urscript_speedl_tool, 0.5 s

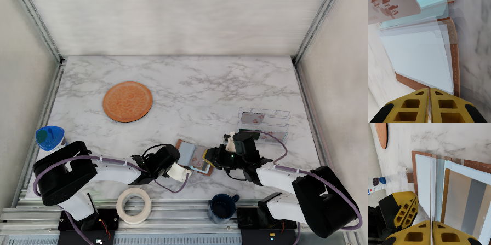R 89 896 377, -77 55 33, 52 83 -19, 0. L -27 926 390, 36 74 58, -42 68 -60, 0. Camera 944, 1 86 51, 100 -1 0

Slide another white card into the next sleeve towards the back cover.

speedl(in_tool([0.003, -0.001, 0.005, 0.02, 0.00, 0.00]), a=5) # right
rq_move(255) # right
speedl(in_tool([0.000, 0.000, 0.000, 0.00, 0.00, 0.00]), a=5) # left
rq_move(255) # left
